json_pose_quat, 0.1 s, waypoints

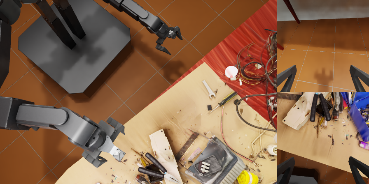R 717 -299 139, 48 5 -87, 12 -99 1, 99. L 603 270 -223, 84 10 -53, 3 -99 -13, 99. Base. Camera 762 -223 886, -13 15 -98, 76 64 0
{"right": {"position": [0.717, -0.299, 0.139], "rotation": [0.012, -0.966, -0.060, -0.250], "gripper": 0.099}, "left": {"position": [0.603, 0.270, -0.223], "rotation": [0.066, -0.876, 0.016, -0.478], "gripper": 0.099}, "base": [0.000, 0.000, 0.000]}

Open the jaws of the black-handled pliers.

{"right": {"position": [0.717, -0.299, 0.138]}, "base": [0.025, -0.002, 0.022]}
